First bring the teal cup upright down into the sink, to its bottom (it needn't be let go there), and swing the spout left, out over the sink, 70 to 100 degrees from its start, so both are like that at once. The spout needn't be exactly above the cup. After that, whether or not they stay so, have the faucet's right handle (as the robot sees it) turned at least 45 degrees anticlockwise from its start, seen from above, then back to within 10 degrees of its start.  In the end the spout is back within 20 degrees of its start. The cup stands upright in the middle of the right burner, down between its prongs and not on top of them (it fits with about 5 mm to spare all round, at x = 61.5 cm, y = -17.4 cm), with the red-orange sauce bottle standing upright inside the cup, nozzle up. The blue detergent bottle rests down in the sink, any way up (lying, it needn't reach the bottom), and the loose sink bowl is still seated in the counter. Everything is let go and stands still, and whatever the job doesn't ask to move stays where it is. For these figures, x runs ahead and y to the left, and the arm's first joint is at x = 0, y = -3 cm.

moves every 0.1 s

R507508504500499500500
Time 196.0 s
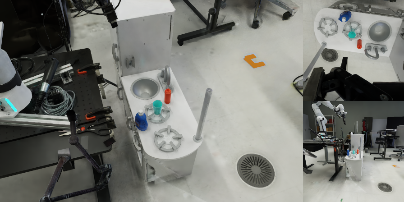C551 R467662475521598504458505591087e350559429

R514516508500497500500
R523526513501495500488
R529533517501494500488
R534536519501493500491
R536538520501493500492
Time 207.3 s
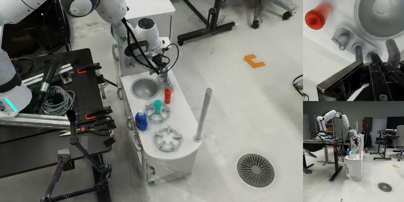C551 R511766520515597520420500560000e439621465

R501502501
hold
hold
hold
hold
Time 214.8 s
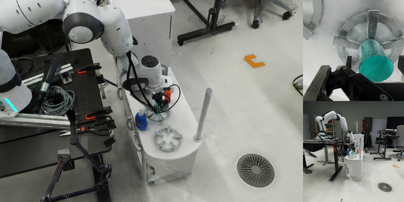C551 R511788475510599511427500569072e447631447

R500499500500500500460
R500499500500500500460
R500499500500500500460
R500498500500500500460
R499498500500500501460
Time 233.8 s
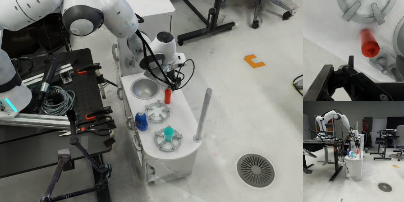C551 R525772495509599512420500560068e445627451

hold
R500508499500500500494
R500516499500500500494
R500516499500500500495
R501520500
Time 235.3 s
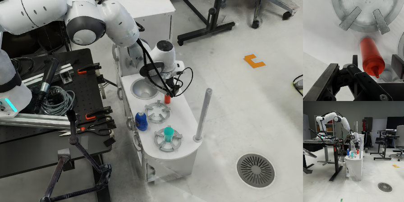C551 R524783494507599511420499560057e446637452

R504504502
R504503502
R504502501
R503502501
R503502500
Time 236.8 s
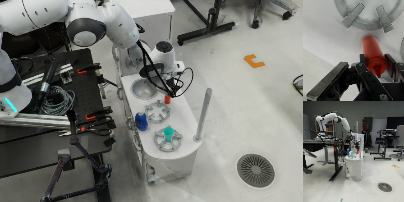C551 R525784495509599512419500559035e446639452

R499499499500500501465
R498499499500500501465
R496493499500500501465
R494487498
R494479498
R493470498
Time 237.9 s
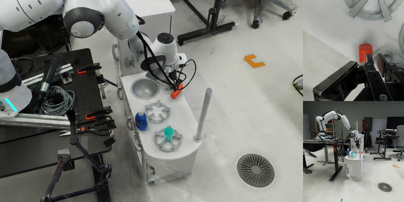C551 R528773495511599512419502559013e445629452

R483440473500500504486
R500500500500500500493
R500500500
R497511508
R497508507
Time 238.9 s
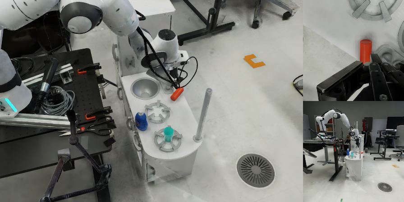C551 R528766492511599512419502559000e445624450

R500500503
hold
hold
hold
hold
hold
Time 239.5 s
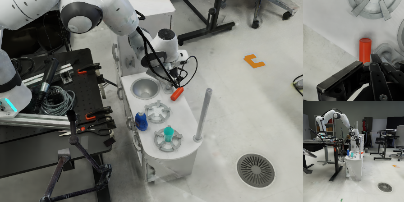C551 R528766493512599513419502558000e445624450

R495495494500496500514
R490490490500492500500
R481490480501484500508
R470490472501479501500
R462489465502475501504
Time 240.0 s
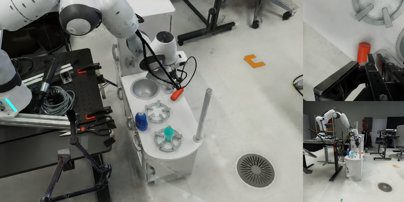C551 R526767489511598514412503547012e445622445

R458488463502473501508
R456487464502472501513
R455486466502472502507
R454486468502472502513
R455485468502472501507
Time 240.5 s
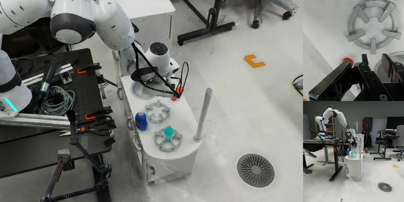C551 R514767476505598518401502516031e445617430

R455486468501472501513
R456486467501472501507
R456486468502472501513
R458486469502473501508
R466486476501479501506
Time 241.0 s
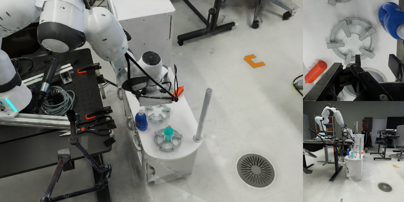C551 R502767465499598520401502484049e443614418

R470486479501482501507
R473487483500483502506
R474487484500484502500
R477487485500486502500
R480490486499489502500
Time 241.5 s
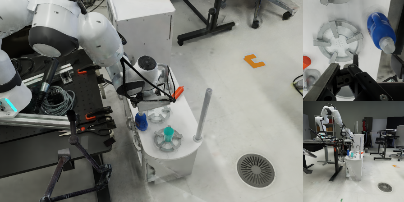C551 R495767460496598520405503468055e441612412

R482492488499491502500
R484495490499492502500
R486495491499494502500
R488496492499495502500
R490498492499496502500
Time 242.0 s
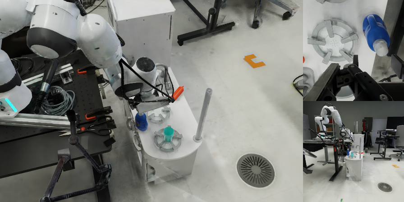C551 R493768459494598520407502463055e440612411

R491499492499497502500
R491500493499497502500
R491500493499497502500
R492499494500497502500
R492499494500497502500
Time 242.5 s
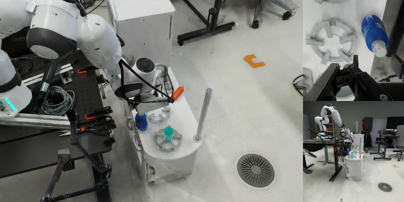C551 R493768458494598520407502462055e440612411

R493498494500497502500
R494498495
R496497497
R497496500
R498496502
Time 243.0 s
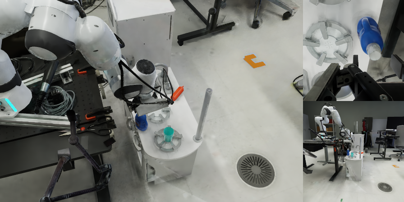C551 R491768456492598520408500460055e440612409

R499497502
R500497501
R500498500
R500498499
R500498498
R500499498
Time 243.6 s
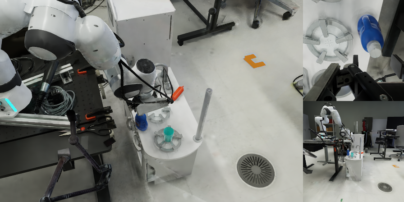C551 R491768457492598520408501460055e440612409

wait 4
R500507499
R500512498
R500517497
R500516498
R501518500500500499493
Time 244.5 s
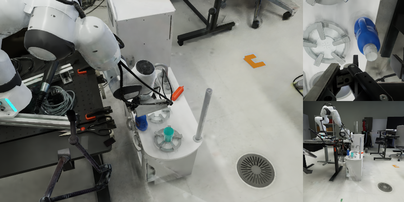C551 R490769455491598519408499460054e440612409

R503519502500500499493
R505520502500500498495
R507519503
R509519503
R510519504
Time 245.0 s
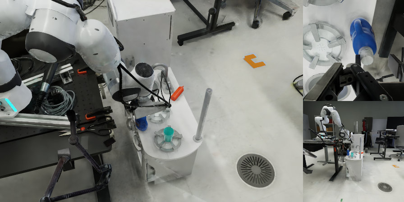C551 R488771455490598519408498460048e440614409

R511518504
R511518504
R511516504
R511515504500500497500
R510513504500500497500
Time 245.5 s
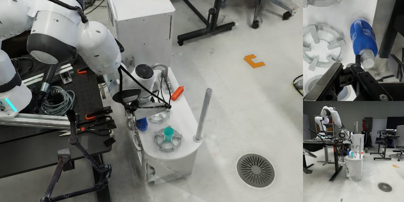C551 R488773454490598519408498460048e441615409

R510513504500500497500
R510512504500500497500
R510512504500500497500
R508511504
R506509503
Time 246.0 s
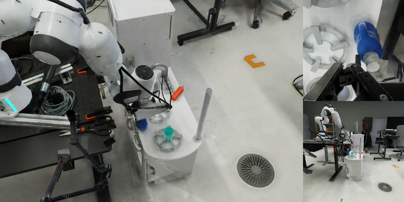C551 R490775455492598519408500460048e442617410

R504505502
R502501500
hold
R500497499
R499497499
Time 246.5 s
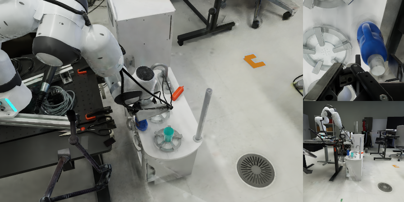C551 R491777456493598519408501460048e442619411

R498497499
R498497499
R498497499
R498497499
R498497499
R498497499
R498497499
R498498499
R498498500
R497498500
R497499500
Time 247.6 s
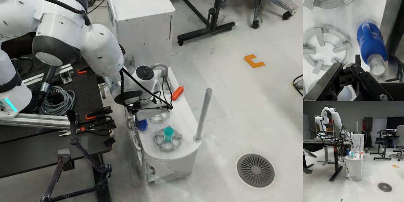C551 R491776456493598519408501460048e442618411

R498499500
hold
hold
hold
R500500500500500500460
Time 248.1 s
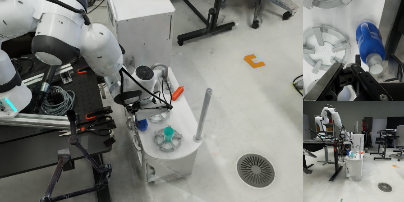C551 R490776455492598519408501460047e442618410

R500501501500500500460
R500501501500500500460
R500500500500500500464
R500501501500500500472
R499504501501500501475
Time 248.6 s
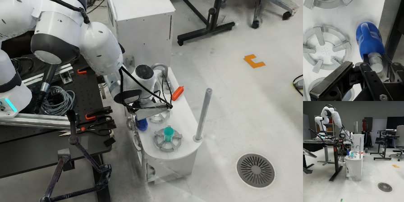C551 R490775455493598519408501460024e442617410

R497498500501500500475
R496491500501500500475
R496483500
R498474500
R500466500
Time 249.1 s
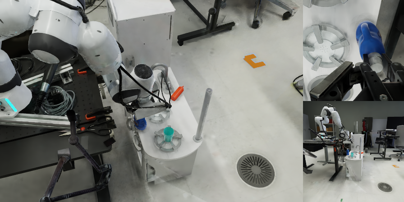C551 R489773455492598519408500461024e441616410

R499462500
R498466507499503501490
R497472514499508501490
R497481528499514502490
R498488540500519501490
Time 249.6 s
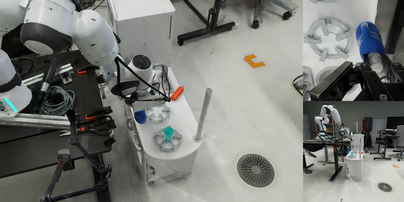C551 R489764459494598520405501469024e439608411

R500493537500516500490
R502495540499518500490
R504497540499520500490
R505496531499517499490
R506496534499518499490
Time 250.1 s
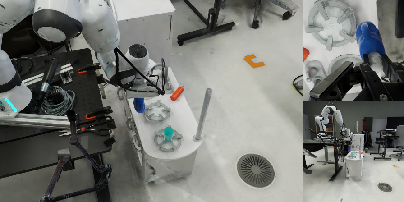C551 R488763475497597522401500490024e441607422

R506496536498520499490
R506496529498517499490
R507496534498518498490
R508496538498520498490
R509496531499517498490
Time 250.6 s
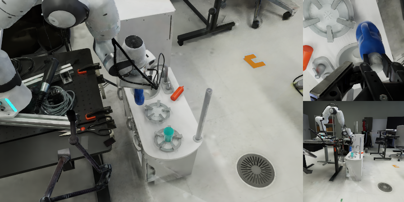C551 R488763487501598522401499510024e441606435

R509497535499518498490
R511497539499520498490
R512498531498517498490
R512503536498517498490
R513507540499519498490
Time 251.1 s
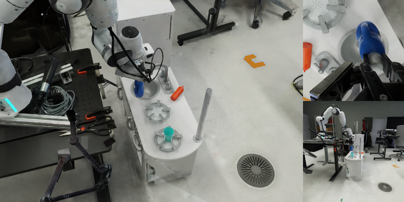C551 R488763501506598520406499534024e439607450

R513508536499517498490
R514519537500515498490
R515530536500514498490
R516533530500512498490
R517542526500509498490
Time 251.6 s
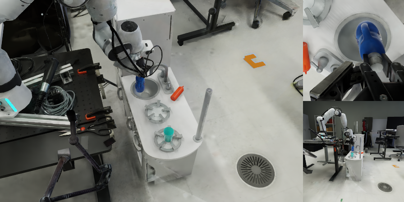C551 R489768512509598518413499550024e437612463

R518545522500507498490
R517540517500505498490
R517538514500503497490
R516534512500502497490
R515530512500501497490
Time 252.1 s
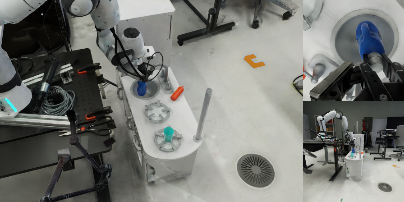C551 R491779516510598517415499553024e439623467

R513526511
R512523510
R511520509
R510518509
R510516508
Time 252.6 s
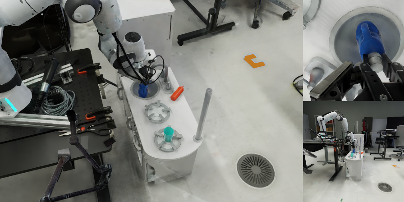C551 R492785517510598517416500554024e439629468

R509515508
R508515508
R508513507
R507512507
R507510506
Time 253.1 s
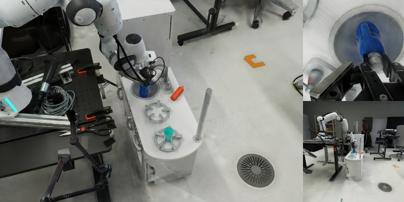C551 R493787518511598517416500554024e439632469

R506508506
R506507505
R505507505
R504506505
R503505504
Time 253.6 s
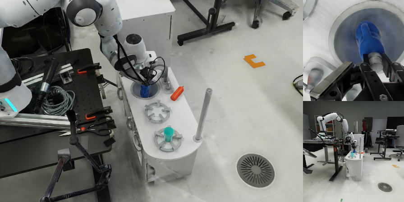C551 R494789519512598517416501554024e439634470

R502503501
R501502499
R500501498
R500501498
R500501498
R500502498500500501521
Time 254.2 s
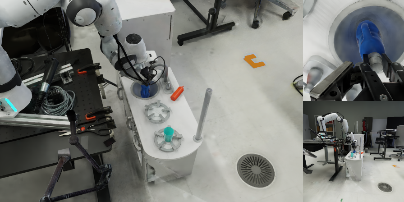C551 R495789519513598517416502554024e438635471

R499502498500500501521
R499501498500500501521
R499499499500500501514
R498487498500499500505
R498475496500497500500
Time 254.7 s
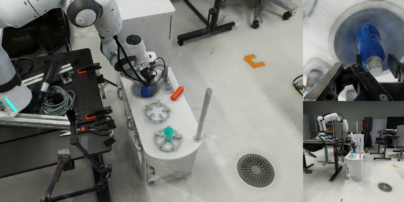C551 R495790519513598517416502553045e438635471

R498459493499493498500
R498444489498490498500
R507446489497485496500
R515453489496481495500
R524468488495478495500
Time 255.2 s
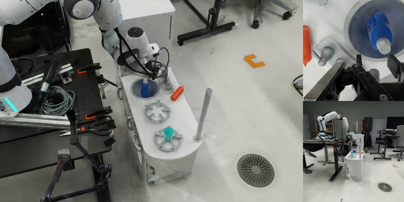C551 R501778518516597517409508540045e439627469

R530480488495477495500
R536488487495476494500
R540492488496476493500
R542496488498475493492
R541499487499475493492
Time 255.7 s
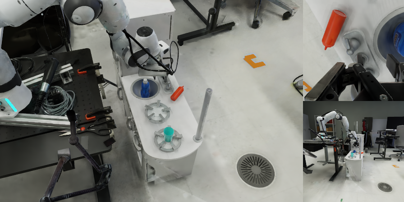C551 R515774512520597516402519511040e442628462

R539510489500478493491
R536519490500481494500
R527529499501487496500
R519535506501491497500
R512527510501495498500
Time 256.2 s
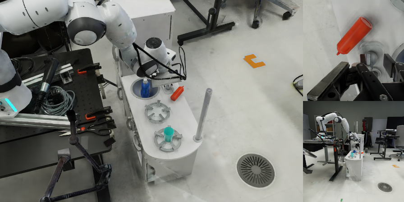C551 R526782507523595519403524492034e445640454

R508521512501497499500
R507515511
R507509509
R506507508
R505504507
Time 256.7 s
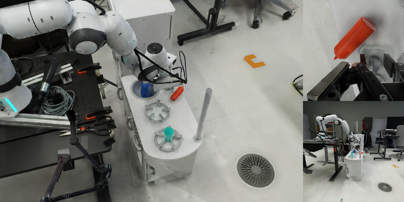C551 R527789509523595520404525491034e445649454

R503502506
R503500506500498499500
R502499506500496499500
R502497506499493499494
R502497506498491498494
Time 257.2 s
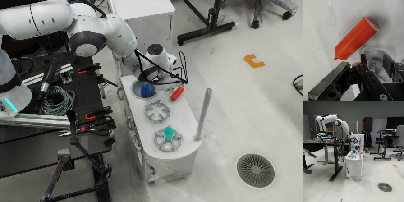C551 R528790509523595520404526489032e444651454

R503496505497487498490
R504496505496483497495
R505496505496479496489
R506496504495477495493
R506497504495475495491
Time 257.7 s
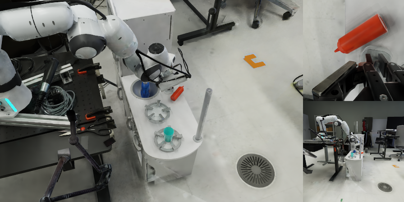C551 R529790510523595520411529464015e444653453

R506497505495475495500
R506496506495474495500
R507496506495474495500
R507496507495474494500
R507496507495475494500e499506497
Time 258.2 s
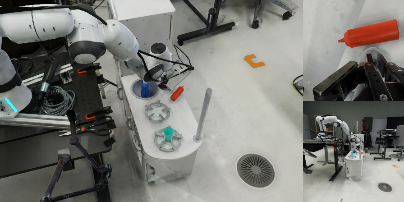C551 R531790511523595520430530436013e444655451

R506496508495475494500
R505496509494474494500
R504496510494474495500
R504496510494474495500
R503496508496482496500
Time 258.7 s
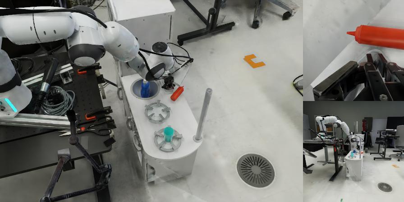C551 R533790513523595520456528415013e444658451

R502496506499489498500
R501496504500495499500
R501496503
R501495503
R501495503
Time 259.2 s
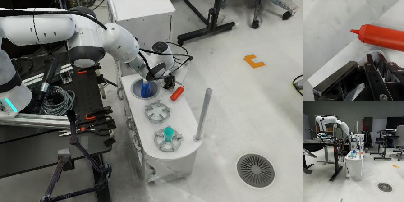C551 R533790513523595521462528412013e444658451

R501496503
R500497502
R500498501
hold
hold
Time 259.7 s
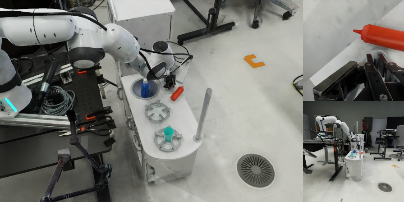C551 R533789514523595521463529412013e444658450

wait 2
R498500499502508502500
R497500497503515503500
R496500496505521504500
R495500495505524505500
R494500494506525505500
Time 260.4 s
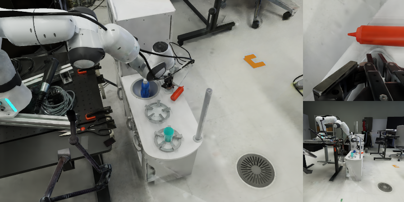C551 R533790513522595521444530423013e444658450

R494498495506525505500
R493497495506525505500
R493495495505525505500
R493494495505525505500
R493493494505525505500
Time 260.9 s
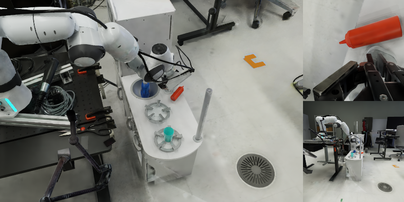C551 R531791512522595522421530447013e444657451

R492493494505526505500
R491493495505526505500e501476515
R491492496505525505500
R491492496505524504500
R491491497504521504500
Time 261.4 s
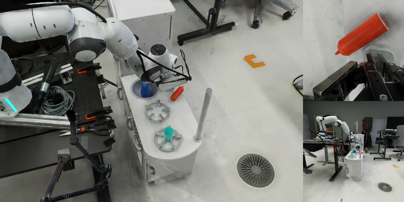C551 R530791511522595522407527477013e444655453

R492491498504519503500
R493491498503515502500
R494491499502511501500
R495491499501507500500
R497491499500504500500
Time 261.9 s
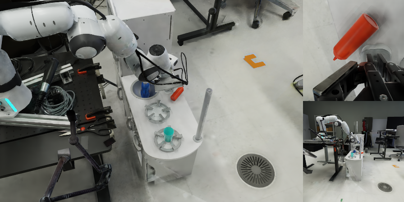C551 R528792511521595522403524492013e444653455

R498491499
R499491499
R499491499
R498492499
R498495499
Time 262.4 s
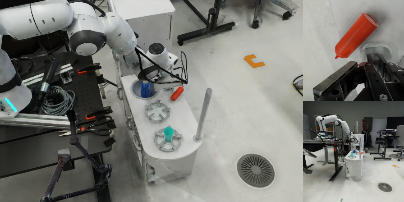C551 R528790511522595521403524494013e444651456

R498498498
R498500498
R499502498
R500503498
R500503499
